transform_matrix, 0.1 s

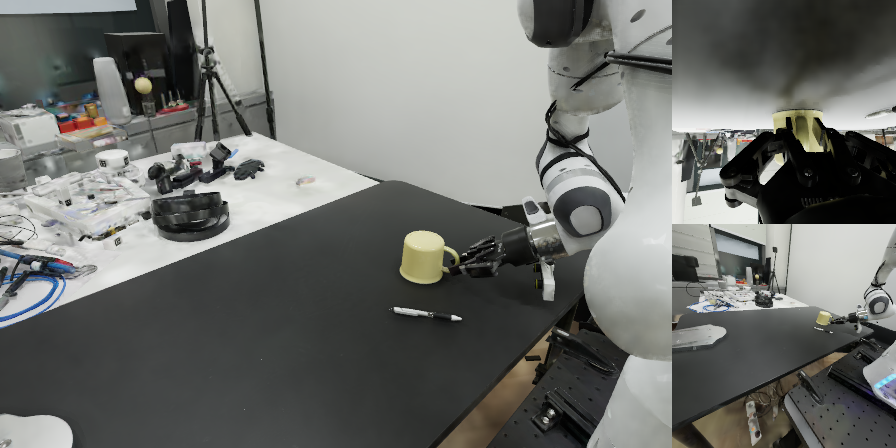R 420 -329 32, 76 37 -53, -44 90 1, 33. Camera 27 419 559, 63 -62 -47, -70 -72 0
matrix: -0.481 -0.438 0.759 0.420 -0.228 0.899 0.374 -0.329 -0.847 0.007 -0.532 0.032; gripper: 0.033

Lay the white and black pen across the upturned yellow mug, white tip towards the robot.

matrix: -0.480 -0.431 0.764 0.413 -0.223 0.902 0.369 -0.330 -0.849 0.007 -0.529 0.038; gripper: 0.034
